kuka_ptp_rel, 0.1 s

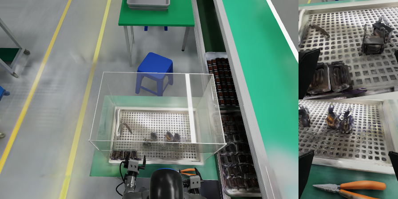R joints 50 -13 12 -44 7 -3 5, 158 -139 128, 94 15 -32, 15 -99 -2, 82. L joints 26 12 -1 -46 -5 24 -2, 232 143 117, 95 -14 -29, -15 -99 -3, 82. Camera 5 59 1163, 50 2 -87, 3 -100 -1

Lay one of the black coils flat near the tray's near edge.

L: PTP_REL {A1 -1.49, A2 0.01, A3 -0.42, A4 1.18, A5 -0.02, A6 0.99, A7 -0.03}
